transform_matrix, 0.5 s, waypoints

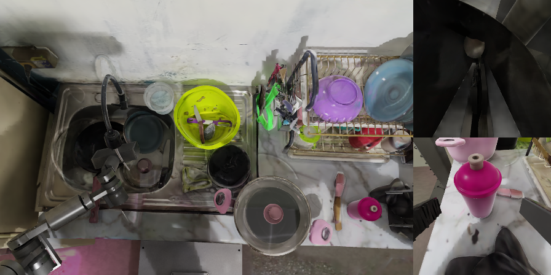R 323 -683 268, 1 81 -59, 100 -4 -3, 96. L 585 283 34, 59 6 -81, 24 -97 10, 3. Camera 253 -77 1362, 26 1 -96, 2 -100 0
right matrix: 0.050 0.999 0.012 0.323 0.590 -0.039 0.807 -0.683 0.806 -0.033 -0.591 0.268; gripper: 0.096
left matrix: 0.775 0.236 0.586 0.585 0.247 -0.967 0.063 0.283 0.582 0.096 -0.808 0.034; gripper: 0.003

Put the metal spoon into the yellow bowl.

right matrix: 0.051 0.999 0.012 0.323 0.590 -0.040 0.806 -0.683 0.806 -0.034 -0.591 0.268
left matrix: 0.776 0.238 0.584 0.572 0.249 -0.967 0.064 0.282 0.580 0.096 -0.809 0.063; gripper: 0.000
